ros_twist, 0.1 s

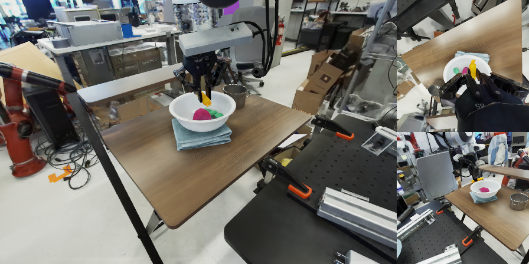R 566 140 153, 2 -12 -99, 34 93 -10, 20. Camera 204 454 379, 63 -51 -58, -64 -77 -3

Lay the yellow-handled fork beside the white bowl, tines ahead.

twist: {linear: {x: 0.026, y: 0.263, z: -0.036}, angular: {x: -0.10, y: 0.12, z: 0.60}}
gripper: {position: 0.000}
